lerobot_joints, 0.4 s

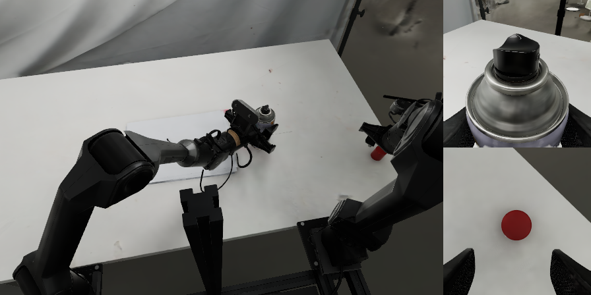R joints -43 84 -34 1 22 -1, 197 -504 80, 26 -28 -92, -73 -68 0, 60. L joints -56 133 -77 2 -35 -3, 333 -209 97, 52 -80 -29, -84 -54 -1, 60. Camera -124 1 717, 53 -10 -84, -18 -98 0
{"right_j1.pos": -42.6, "right_j2.pos": 84.2, "right_j3.pos": -33.8, "right_j4.pos": 1.0, "right_j5.pos": 22.2, "right_j6.pos": -0.9, "right_grip.pos": 61, "left_j1.pos": -55.6, "left_j2.pos": 133.0, "left_j3.pos": -77.3, "left_j4.pos": 1.9, "left_j5.pos": -34.7, "left_j6.pos": -2.9, "left_grip.pos": 60}

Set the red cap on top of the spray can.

{"right_j1.pos": -43.3, "right_j2.pos": 94.0, "right_j3.pos": -34.9, "right_j4.pos": 2.8, "right_j5.pos": 13.6, "right_j6.pos": -3.2, "right_grip.pos": 61, "left_j1.pos": -55.6, "left_j2.pos": 133.3, "left_j3.pos": -77.0, "left_j4.pos": 1.8, "left_j5.pos": -34.5, "left_j6.pos": -2.8, "left_grip.pos": 94}
